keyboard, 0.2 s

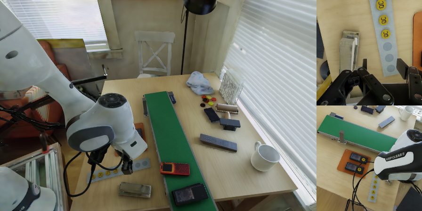R -125 599 300, 0 100 -1, -5 1 100, 60. Camera 679, -1 68 74, 100 2 0

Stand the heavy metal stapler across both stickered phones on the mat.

> d10 s25 e2 x1
